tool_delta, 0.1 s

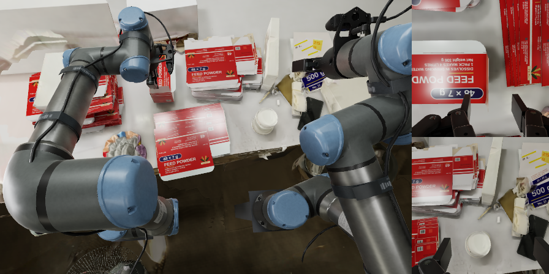R 293 542 387, -5 86 51, 100 3 6, 87. L -203 788 500, 0 100 0, 6 0 -100, 48. Camera 979, 0 95 32, 100 0 0

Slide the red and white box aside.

L500500516501500500499
